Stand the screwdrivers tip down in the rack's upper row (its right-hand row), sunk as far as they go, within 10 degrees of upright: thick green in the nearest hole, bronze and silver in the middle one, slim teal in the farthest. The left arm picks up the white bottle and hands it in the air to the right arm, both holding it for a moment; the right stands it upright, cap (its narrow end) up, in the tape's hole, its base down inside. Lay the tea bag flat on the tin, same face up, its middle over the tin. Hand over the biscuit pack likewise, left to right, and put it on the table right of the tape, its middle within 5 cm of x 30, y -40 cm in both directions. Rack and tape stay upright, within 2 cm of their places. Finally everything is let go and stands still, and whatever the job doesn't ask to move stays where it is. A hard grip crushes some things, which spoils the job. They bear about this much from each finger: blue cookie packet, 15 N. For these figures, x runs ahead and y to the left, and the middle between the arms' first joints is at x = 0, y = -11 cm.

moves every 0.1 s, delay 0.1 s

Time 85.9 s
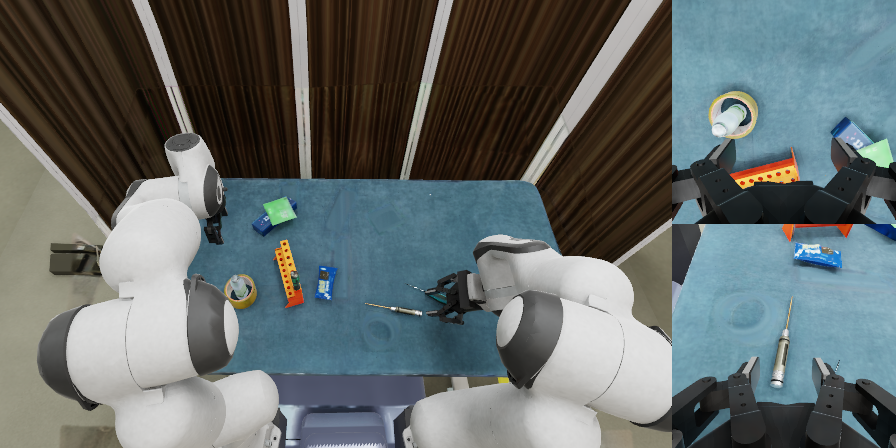C557 R566761348432572514510489599048e576620278 L421728390500600500496500600085e441619282

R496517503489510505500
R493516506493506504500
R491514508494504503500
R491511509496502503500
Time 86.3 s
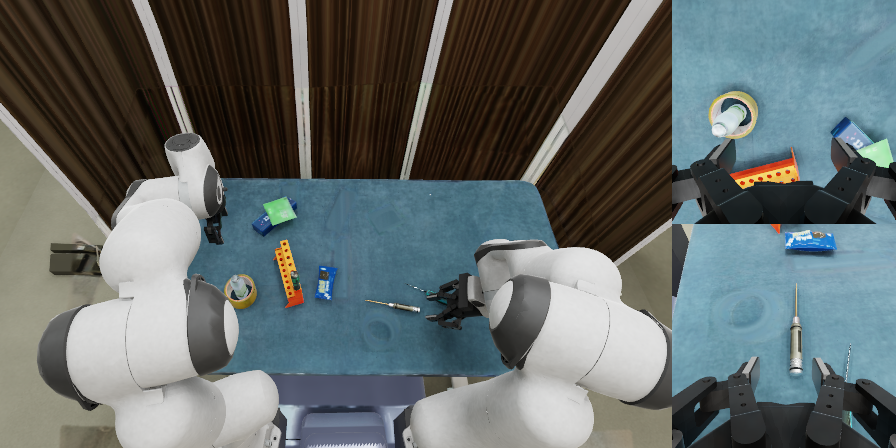C557 R566766347432572515519498598048e575621284 L421728390500600500496500600085e441619282

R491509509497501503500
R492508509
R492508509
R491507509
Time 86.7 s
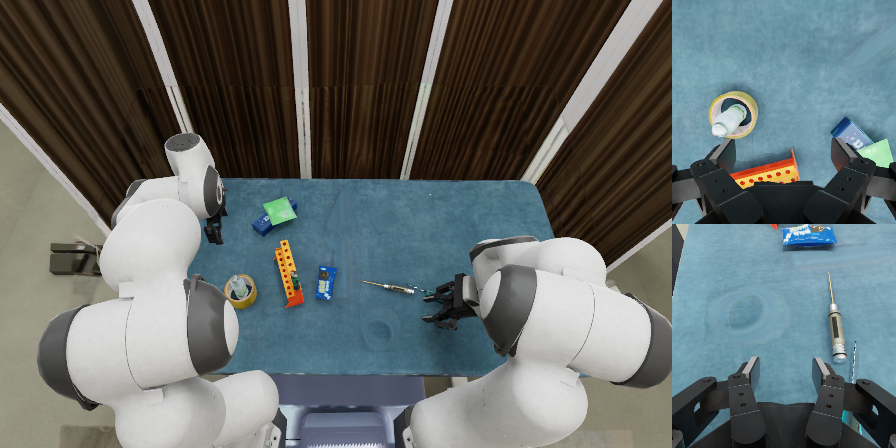C557 R564769348432572514520500598048e574621289 L421728390500600500496500600085e441619282

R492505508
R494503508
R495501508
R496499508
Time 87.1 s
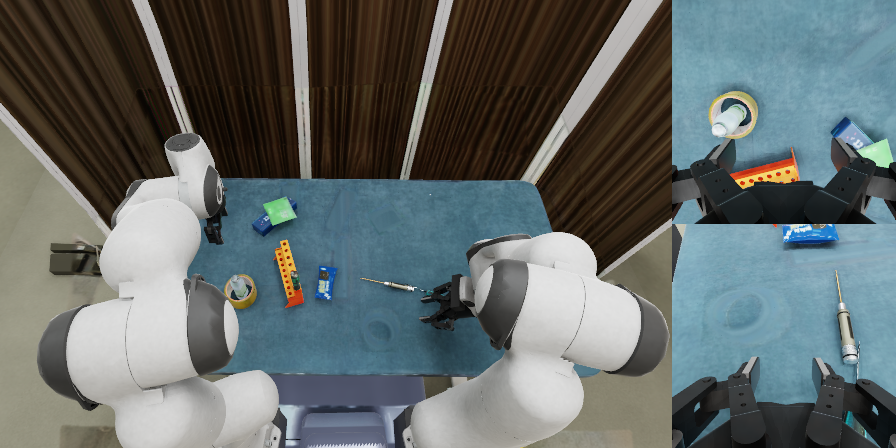C557 R563771348432572514520500598048e573622291 L421728390500600500496500600085e441619282

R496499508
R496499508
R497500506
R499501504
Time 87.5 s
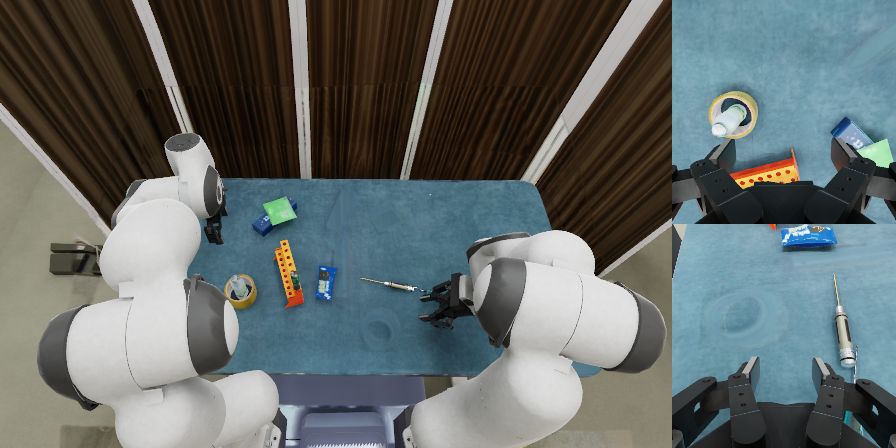C557 R562770349431571514520500598048e573622292 L421728390500600500496500600085e441619282

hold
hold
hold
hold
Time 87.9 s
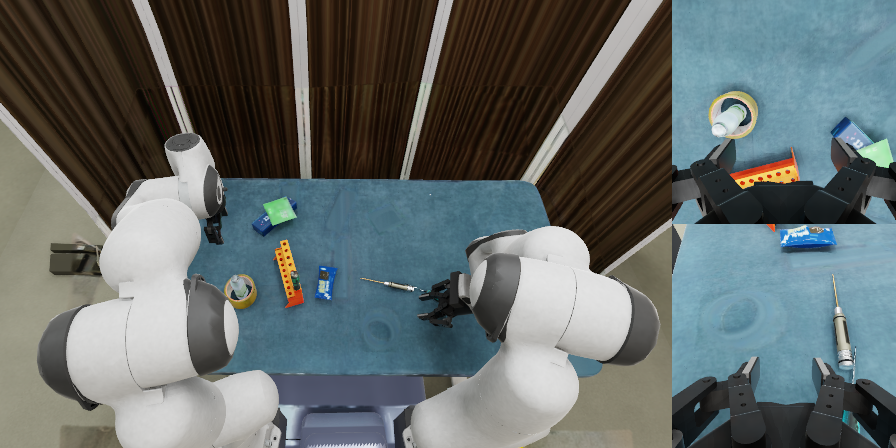C557 R562771350431571513519501598048e572623294 L421728390500600500496500600085e441619282

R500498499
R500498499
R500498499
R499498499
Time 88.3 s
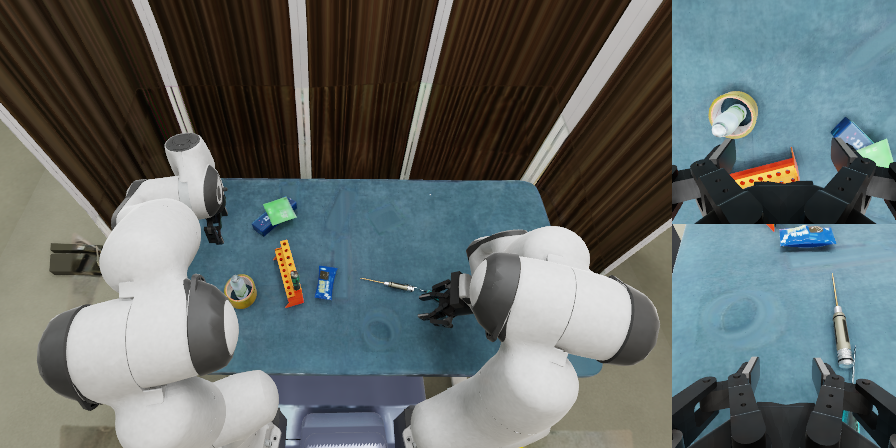C557 R562771350431571513520501598048e572623294 L421728390500600500496500600085e441619282

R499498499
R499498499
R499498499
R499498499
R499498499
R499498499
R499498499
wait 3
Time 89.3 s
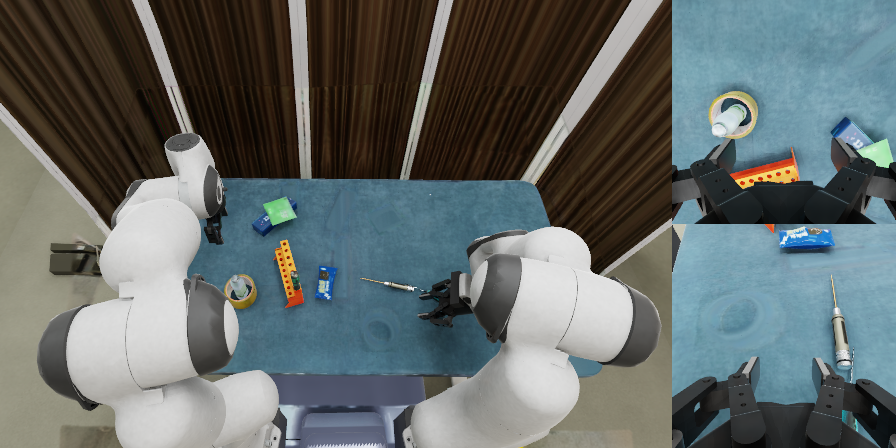C557 R562770350430570514520500598048e572623294 L421728390500600500496500600085e441619282

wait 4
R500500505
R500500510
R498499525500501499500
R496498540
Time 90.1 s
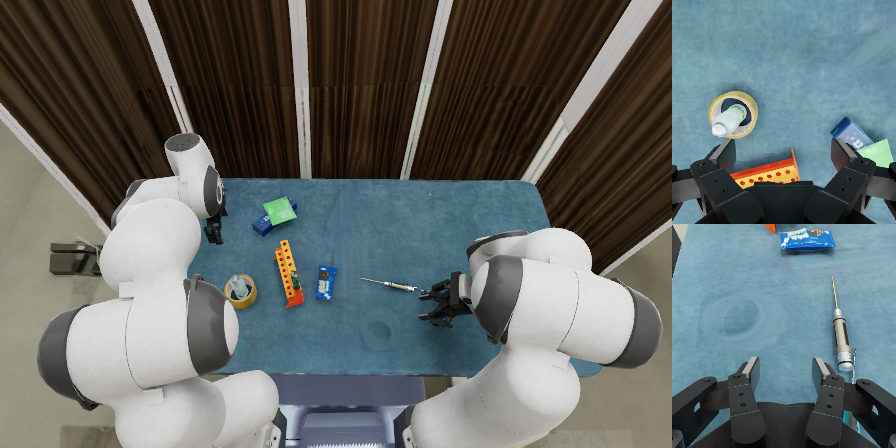C557 R562770350430570514519500598048e572623293 L421728390500600500496500600085e441619282

R496499538
R493504543498503499500
R490509545497503500500
R492512537496503500500
